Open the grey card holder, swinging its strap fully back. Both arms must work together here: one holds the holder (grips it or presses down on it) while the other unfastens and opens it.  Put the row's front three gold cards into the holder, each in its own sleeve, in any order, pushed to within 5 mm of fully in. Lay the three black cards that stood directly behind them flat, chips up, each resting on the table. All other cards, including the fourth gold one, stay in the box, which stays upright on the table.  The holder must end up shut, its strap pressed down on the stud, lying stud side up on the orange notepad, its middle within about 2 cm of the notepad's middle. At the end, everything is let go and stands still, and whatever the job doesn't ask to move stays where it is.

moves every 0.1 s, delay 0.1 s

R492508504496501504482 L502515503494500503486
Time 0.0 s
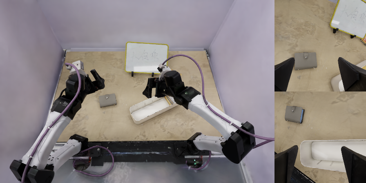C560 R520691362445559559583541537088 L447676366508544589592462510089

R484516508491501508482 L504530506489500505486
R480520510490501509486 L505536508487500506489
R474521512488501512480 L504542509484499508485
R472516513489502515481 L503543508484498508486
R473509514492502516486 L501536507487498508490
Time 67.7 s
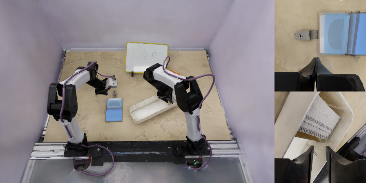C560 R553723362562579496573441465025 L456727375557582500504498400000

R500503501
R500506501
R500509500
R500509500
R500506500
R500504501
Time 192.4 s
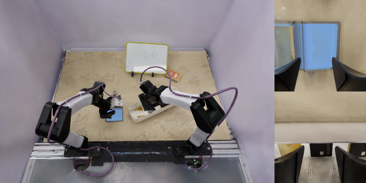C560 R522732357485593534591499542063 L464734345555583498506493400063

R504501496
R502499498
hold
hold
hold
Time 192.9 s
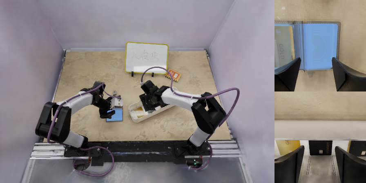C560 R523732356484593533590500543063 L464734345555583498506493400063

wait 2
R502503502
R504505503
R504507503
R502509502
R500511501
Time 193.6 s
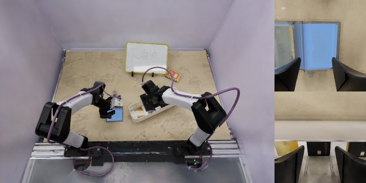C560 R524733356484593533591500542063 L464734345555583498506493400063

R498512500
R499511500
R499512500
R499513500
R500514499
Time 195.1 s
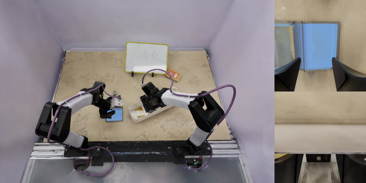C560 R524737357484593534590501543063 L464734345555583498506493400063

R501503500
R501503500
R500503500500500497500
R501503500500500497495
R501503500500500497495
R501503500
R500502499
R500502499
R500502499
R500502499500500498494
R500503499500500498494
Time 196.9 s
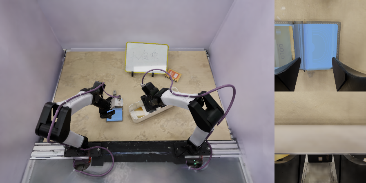C560 R524737357484593534590500543054 L464734345555583498506493400063

R501503499500500498505
R501503499
R501503499
R501502499
R501502499
R501503499
R501502499
R501502499
R501503499
R501503499
R501502499
R501503499
R501499499
R501495499499500499500
R501488499
R501481498
R501469498
R500459499
R500448499
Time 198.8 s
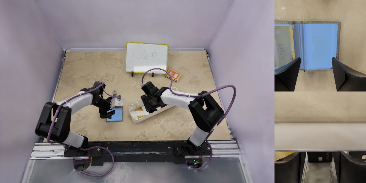C560 R525734357486594532590499543053 L464734345555583498506493400063

R500439498
R500436498
R501436497
R494444503
R488449510
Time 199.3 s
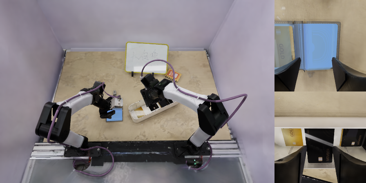C560 R523717358486594532590499543053 L464734345555583498506493400063

R479461520
R475477524
R479491519498501498500
R479499520
R477499522
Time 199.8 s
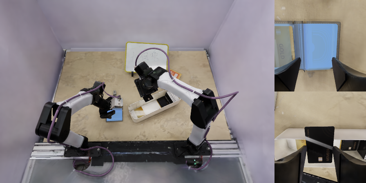C560 R514710368485593533590499543053 L464734345555583498506493400063

R476497523
R475504523
R477512521
R482510516
R485517511
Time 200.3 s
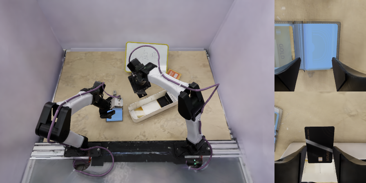C560 R505716377487594531590499543053 L464734345555583498506493400063

R487522508502500503500
R488515507504500504500
R491523504503501503500
R493526501502501502500
R494524501502501503500
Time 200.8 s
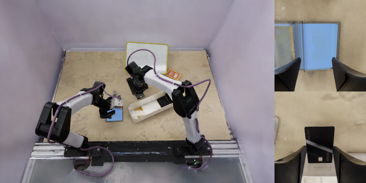C560 R503726378486594531590499543053 L464734345555583498506493400063

R494521502502501503500
R494516503503501503500
R493512504503501503500
R494509502502501503500
R495508502502501502500
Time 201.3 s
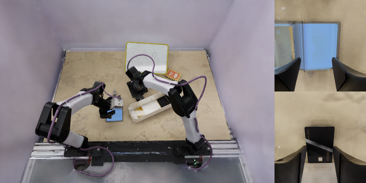C560 R503734378486594532590499543053 L464734345555583498506493400063

R496507501
R496507500
R497506500
R497505500
R497505500
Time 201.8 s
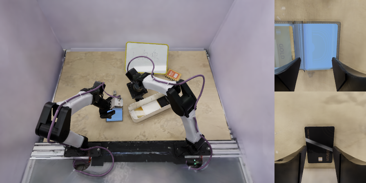C560 R503737379486594532590499543053 L464734345555583498506493400063

R497503499
R498502499
R499502498
R499502498
R499501497
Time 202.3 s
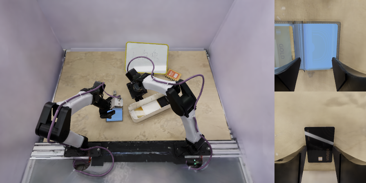C560 R502738379485593533590499543053 L464734345555583498506493400063

R499501497
R499501497
R500501497
R500500498500500500514
R500499497500500500505
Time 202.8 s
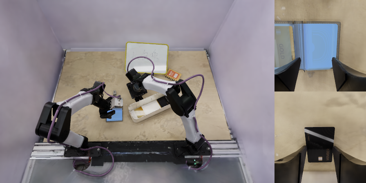C560 R502738379485593533590500543054 L464734345555583498506493400063

R500499497500500500509
R500499497
R501499497
R502499497
R502499498
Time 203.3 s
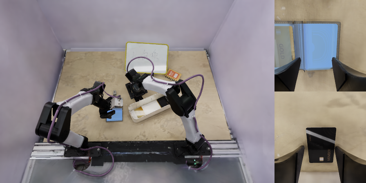C560 R501738379484593534590500543063 L464734345555583498506493400063

R502499498
R502494498
R502490498
R502481498
R502471498
R503458498499500500493
R503444502500500501493
R507430506503500503478
R513420507504500504483
R527427502504500504471
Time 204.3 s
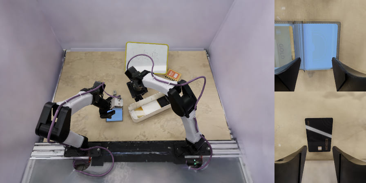C560 R503730377488595530590498543047 L464734345555583498506493400063

R536437498503499504483
R544449496502499503488
R547465491501499502491
R545476488500498501492
R543482487501497501486
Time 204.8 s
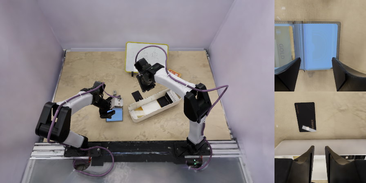C560 R518713375487594532592499540017 L464734345555583498506493400063

R541482489501497502492
R540483492502497503492
R537485495503497503500
R536489495504496503493
R534492496504496503500
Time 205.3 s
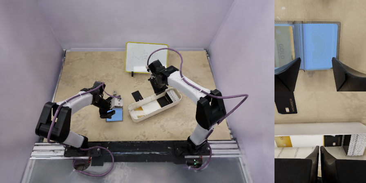C560 R535713369489595530592498540000 L464734345555583498506493400063

R532501498505496504500
R530508500506496505500
R522509503506496505500
R511513508506496505500
R501512514507496505500
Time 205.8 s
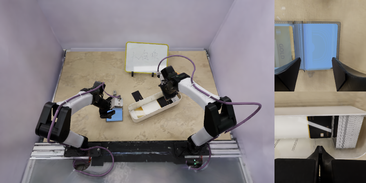C560 R547719364489596527592499540000 L464734345555583498506493400063

R497512515508496505500
R497511515507497505500
R497509516507498504500
R496507516506498504500
R496506515505499504500
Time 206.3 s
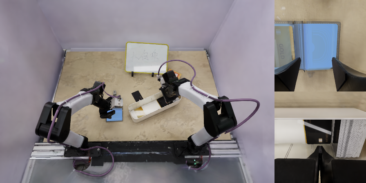C560 R548727364487595530591499542000 L464734345555583498506493400063

R496504513504499503500
R497504512504499503500
R497504512504499503500
R497505511503499503500
R498505511503499503500
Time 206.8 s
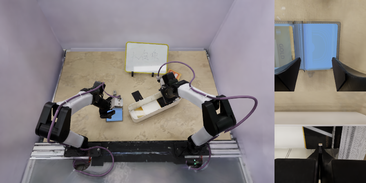C560 R548730364486594531591499542000 L464734345555583498506493400063

R498502511503499503500
R498499511503499503500
R497497511503499503500
R497497511503499502500
R498497510502499502500
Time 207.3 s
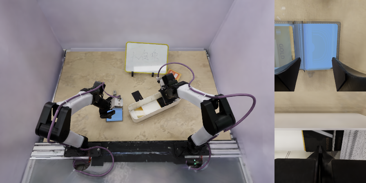C560 R548732365486594532591499542000 L464734345555583498506493400063

R498496510502499502500
R498496509502499502500
R498495509503499502500
R497494508503499502500
R497494506
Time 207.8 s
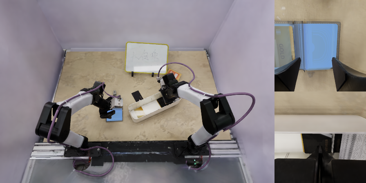C560 R548733366485594532591500542000 L464734345555583498506493400063

R498495505
R498495504
R499497502
hold
hold
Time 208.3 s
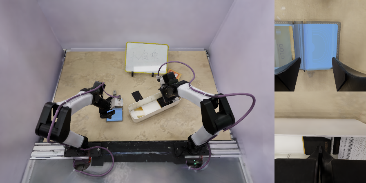C560 R547732367484593533590501543000 L464734345555583498506493400063

hold
R500503501
R500507503
R500507503
R500510502
R501513500
R501514498
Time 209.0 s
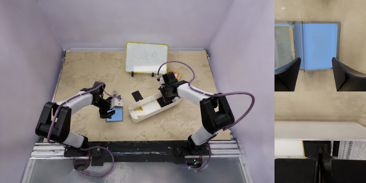C560 R547732369483592535591501542000 L464734345555583498506493400063

R502516497
R502516495
R503517493497500499500
R504516491496500498500
R504514490496500498500
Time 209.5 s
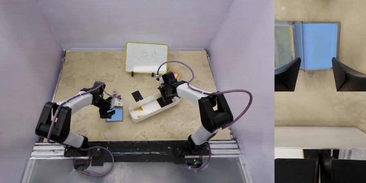C560 R546734370482592536591501542000 L464734345555583498506493400063

R505513490496500498500
R505512490496500498500
R505512490496500498500
R504511491496500498500
R503508494
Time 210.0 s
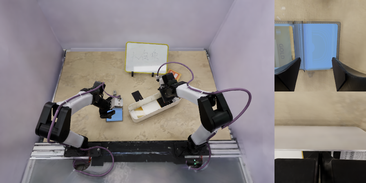C560 R547736369483593534591501542000 L464734345555583498506493400063

R502503497
R502503497
R502503497
R502503497
R502503497
R502503497
R502503497
R499503495
R496503494
R493503492
R492503491
R489503489
R487503487
R485503486
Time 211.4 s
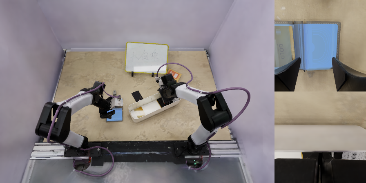C560 R546736369486593535590498543000 L464734345555583498506493400063

R482503484498501503500
R483503485497501504500
R483503484496501504500
R482503483496500504500
R482503483495500504500
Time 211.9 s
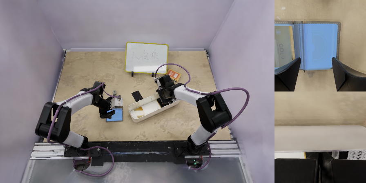C560 R545736368487592537591495542000 L464734345555583498506493400063

R481503483495500504500
R481503482495500504500
R483503483495500504500
R486503484495500504500
R488503486495500504500
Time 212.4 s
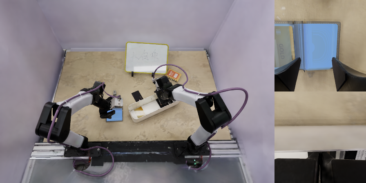C560 R542736367487592538591495542000 L464734345555583498506493400063

R489503486495500503500
R490503486495500503500
R490503486495500503500
R490503487495500503500
R490503487495500503500
R490503487495500503500
R488503486495500503500
R487503485495499503500
R485503484495499503500
R484503484495499503500
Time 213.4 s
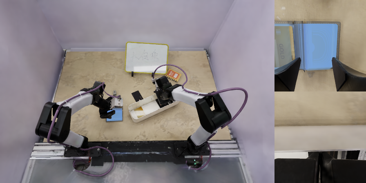C560 R541736366487592538591496541000 L464734345555583498506493400063

R484503484495500503500
R484503484495500503500
R486503485495500503500
R488503486494500503500
R489503487494500503500
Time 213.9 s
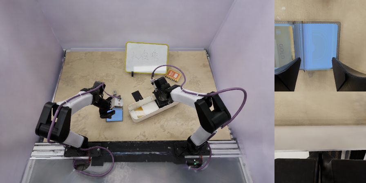C560 R539736366487591538591495542000 L464734345555583498506493400063

R490503487494500503500
R490503487494500503500
R490503487494500503500
R490503487495500503500
R490503487495500503500
R495502491494499503500
R499501495494499503500
R501498497495499503500
R502494498495499503500
R502490498495499502500
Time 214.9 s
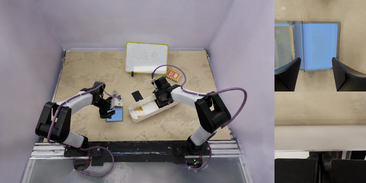C560 R539736366485592537591498542000 L464734345555583498506493400063

R503485498496499500500
R502483498497499500514
R500481501499499500514
R497481505502499500540
R495481507504500499530
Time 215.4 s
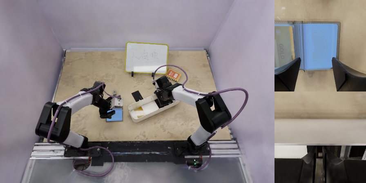C560 R542736363486594531591499542016 L464734345555583498506493400063

R495483510505500499540
R495484511506500499524
R495487512506500499518
R495490512506500500500
R494490511506500500500
